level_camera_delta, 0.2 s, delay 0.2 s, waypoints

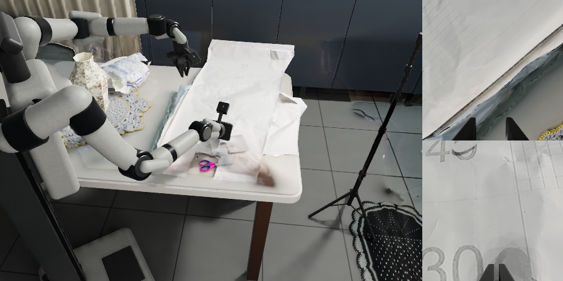R 54 957 1107, 27 58 77, 94 1 -34, 2. L -106 768 1223, 7 99 -13, -83 -1 -55, 17. Camera 985, 0 68 73, 100 0 0

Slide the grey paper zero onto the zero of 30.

R476490503501487498498 L499500500500499499501
